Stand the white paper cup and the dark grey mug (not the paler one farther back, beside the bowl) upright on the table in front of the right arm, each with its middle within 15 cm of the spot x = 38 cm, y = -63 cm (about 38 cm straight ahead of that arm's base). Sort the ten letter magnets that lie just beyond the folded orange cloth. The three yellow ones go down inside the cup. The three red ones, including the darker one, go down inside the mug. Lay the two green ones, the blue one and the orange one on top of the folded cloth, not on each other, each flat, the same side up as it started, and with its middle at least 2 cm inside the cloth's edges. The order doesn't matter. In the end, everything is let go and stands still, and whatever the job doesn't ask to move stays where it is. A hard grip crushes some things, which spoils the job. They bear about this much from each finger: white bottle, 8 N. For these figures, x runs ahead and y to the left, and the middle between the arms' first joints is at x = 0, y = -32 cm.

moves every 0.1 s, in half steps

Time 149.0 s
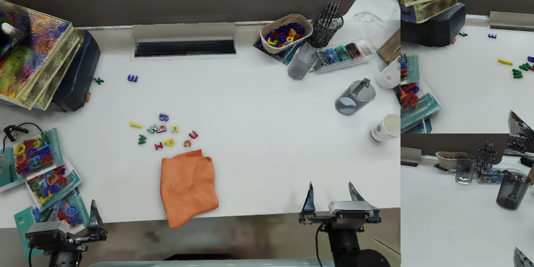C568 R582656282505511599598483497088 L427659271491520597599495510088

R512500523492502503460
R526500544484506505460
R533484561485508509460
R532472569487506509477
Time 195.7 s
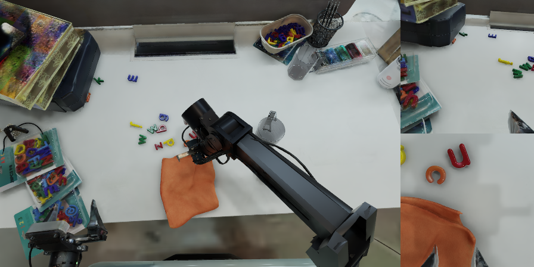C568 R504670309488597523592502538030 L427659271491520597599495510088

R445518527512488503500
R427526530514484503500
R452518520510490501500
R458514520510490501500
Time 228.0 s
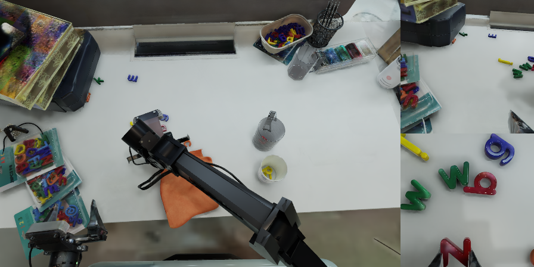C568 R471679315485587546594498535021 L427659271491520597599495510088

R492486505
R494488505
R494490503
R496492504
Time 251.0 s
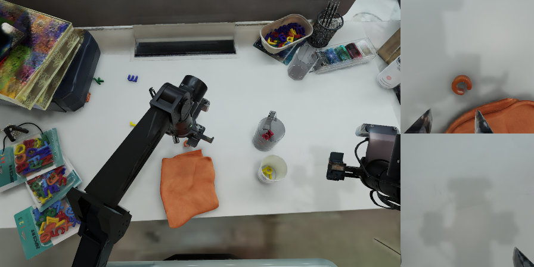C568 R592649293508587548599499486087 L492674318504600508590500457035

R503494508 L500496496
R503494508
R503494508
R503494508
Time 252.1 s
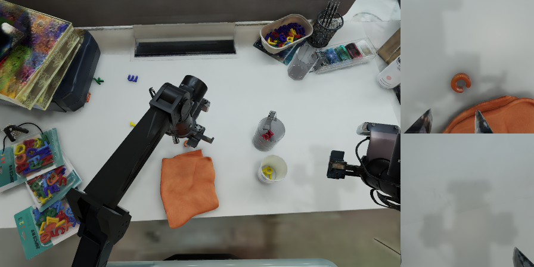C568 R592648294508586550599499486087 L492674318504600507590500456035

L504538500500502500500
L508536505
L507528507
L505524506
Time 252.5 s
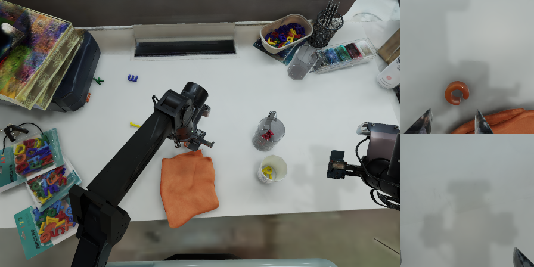C568 R592648294508586550599499486087 L492681317504600507590500456035

L505524506504502498500
L505518506
L505510506
L504508504
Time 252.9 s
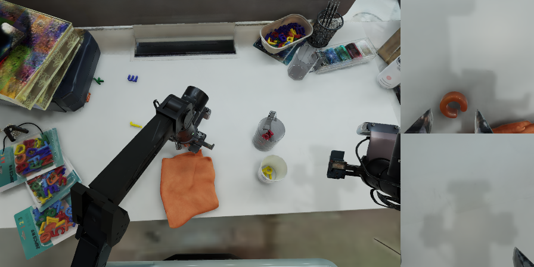C568 R592648294508586550599499486087 L493684318504600508589500455035

L502512504
L502514504
L502516504
L500512504
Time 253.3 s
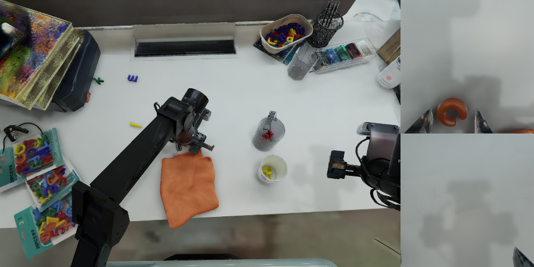C568 R592648294508586550599499486087 L493686317504600508589500455035

L500506504
L502500504
hold
hold
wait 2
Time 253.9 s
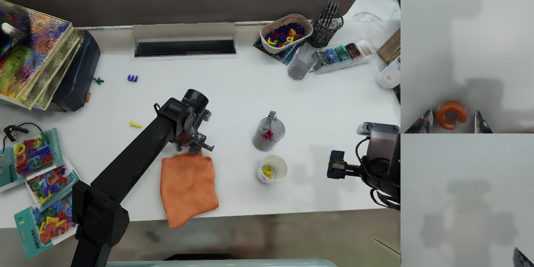C568 R592648294508586550599499486087 L493687318504600508589500455035

L500500502502500500482
L500500502500500500482
L500500502500500500490
hold
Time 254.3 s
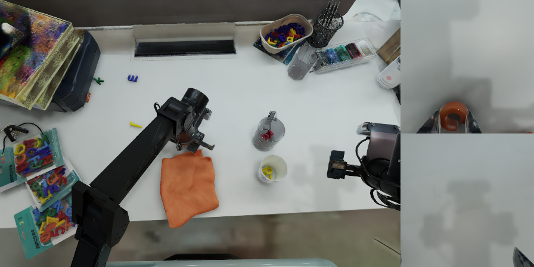C568 R592648294508586550599499486088 L493686318505599509589500455021

L496504498
L498504498
L498480498498500502506
L498456500
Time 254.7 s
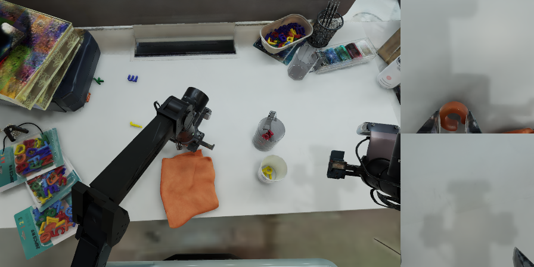C568 R592648294508586550599499486088 L493683318505599509589500455021

L498448498
L499454494
L497478494
L499496494
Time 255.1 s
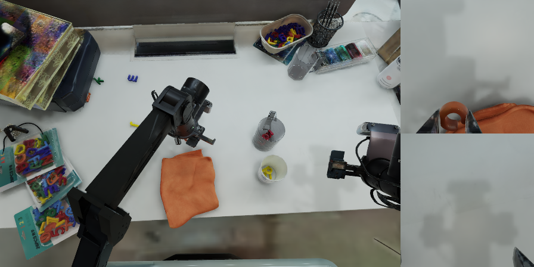C568 R592648294508586550599499486088 L493676318505599509589500455021

L498506496
hold
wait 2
L490502473
L479502446
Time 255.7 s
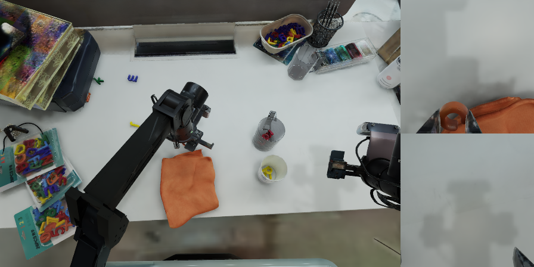C568 R592648294508586550599499486088 L491678314503600505589500454021

L477492436504502498500
L483486444508502495500
L484492452506500497500
L489494469
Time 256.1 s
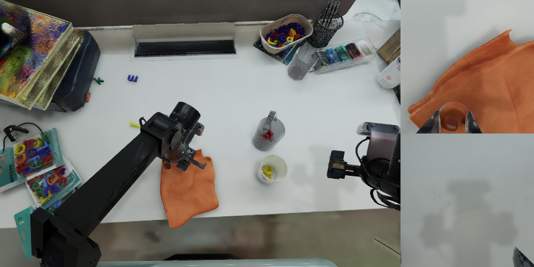C568 R592648294508586550599499486088 L487677302504600506588500453021

L492496477
L492500477
L492500477
L497498488
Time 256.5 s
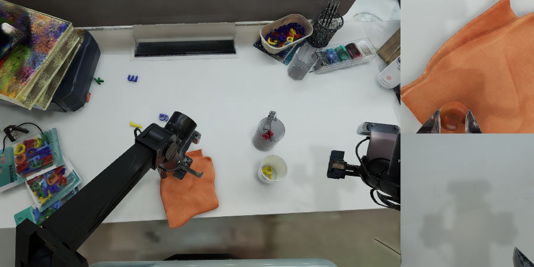C568 R592648294508586550599499486088 L485677297504600507588500453021

L498502496
L500508498
L500510498
L500508498
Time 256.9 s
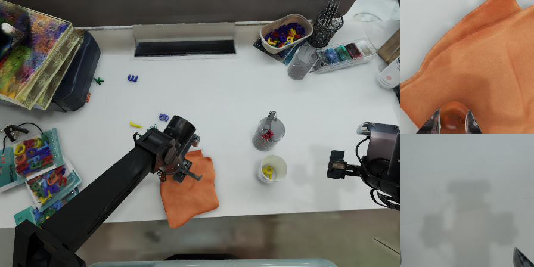C568 R592648294508586550599499486088 L485680296504600507588500453021

L502504500
L502504502
L502504504
L500502502502500498514
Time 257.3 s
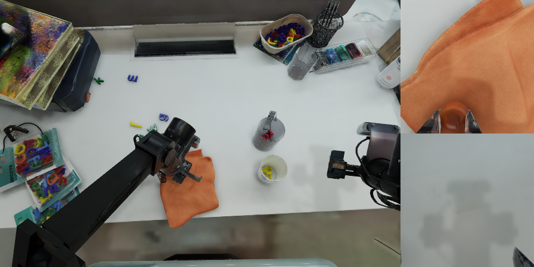C568 R592648294508586550599499486088 L485681296504600507588500453023

L502500502502500498507
hold
L502496504
L500496504
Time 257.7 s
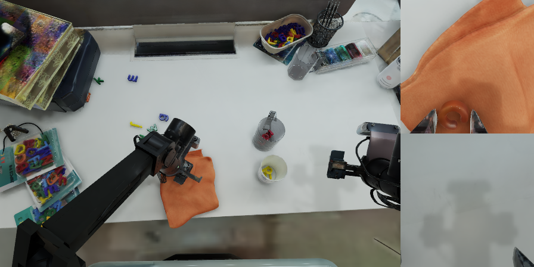C568 R592648294508586550599499486088 L485681296505600508588499453028

L500496502
L502496502
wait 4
L495474506
L491452509
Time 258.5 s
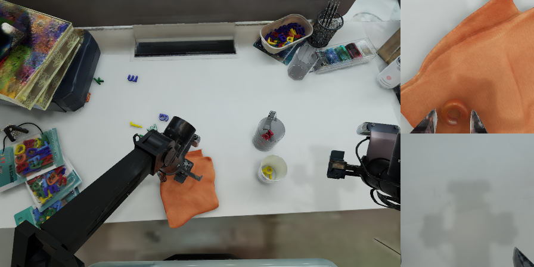C568 R592648294508586550599499486088 L485678297505599509588499453028

L470456523496490502500
L447476537492480503500
L447494534490480503500
L449504532490480503507
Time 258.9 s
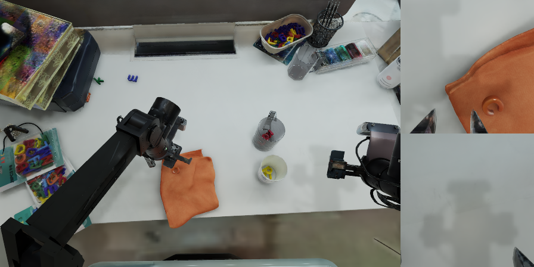C568 R592648294508586550599499486088 L477673304503600508593500463030

L446504539490478503507
L448506540490478503500
L447506537490478503500
L455504530492482503500
